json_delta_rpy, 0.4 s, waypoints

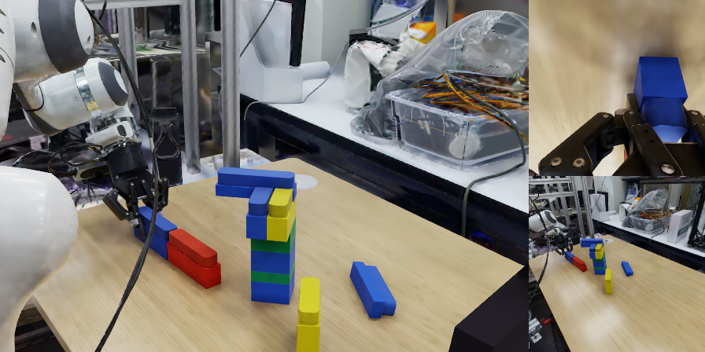R 361 511 27, 11 -56 -82, 98 19 0, 32. Camera 17 -595 597, 44 82 -38, 88 -47 0

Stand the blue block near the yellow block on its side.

{"arm": {"position": {"x": 1.9, "y": -4.3, "z": 8.9}, "rotation": {"roll": -0.5, "pitch": -0.4, "yaw": -0.3}, "grip": 0.62}}
